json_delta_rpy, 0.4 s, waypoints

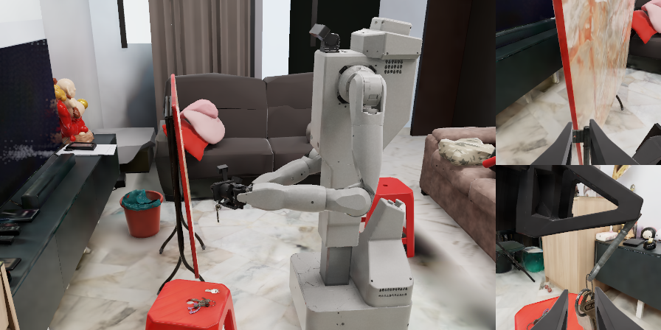R 558 123 298, 64 74 18, 76 -65 1, 22. L 594 118 369, 50 -85 -19, -86 -51 -1, 14. Base. Camera 603 1826 1092, -8 -94 -34, -100 9 0

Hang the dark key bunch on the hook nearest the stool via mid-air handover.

{"right": {"position": {"x": 3.0, "y": -0.7, "z": 1.1}, "grip": 0.18}, "left": {"position": {"x": -0.2, "y": 0.0, "z": -0.2}, "rotation": {"roll": 0.4, "pitch": 0.3, "yaw": 0.3}, "grip": 0.09}, "base": {"forward": -0.4, "left": 0.0, "turn_left": 0.0}}
